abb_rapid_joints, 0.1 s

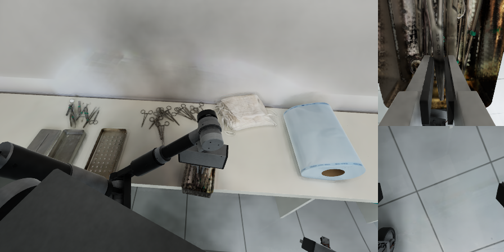R joints 91 -75 -88 -80 17 61 -6, 466 -430 -210, 34 0 -94, 0 -100 -1, 82. L joints -106 -103 144 -110 -7 129 -75, 438 116 94, 0 -1 -100, 27 -96 1, 7. Torso joints 544. Base. Head 25 50. Camera 139 34 723, 58 26 -77, 43 -90 2
T_ROB_R: MoveAbsJ [90.7,-75.1,-87.6,-79.7,17.3,61.4,-5.5], vmax, fine, tool0;
T_ROB_R: g_MoveTo 81.8;
T_ROB_L: MoveAbsJ [-106.1,-102.8,144.2,-109.7,-7.4,128.8,-75.1], vmax, fine, tool0;
T_ROB_L: g_MoveTo 7.0;
Set_torso [544.2];
Set_base [0.0,0.0,0.0];
Set_head [24.9,49.9];

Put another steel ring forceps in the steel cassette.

T_ROB_L: MoveAbsJ [-105.3,-102.0,144.2,-109.0,-7.0,127.0,-74.9], vmax, fine, tool0;
T_ROB_L: g_MoveTo 2.1;
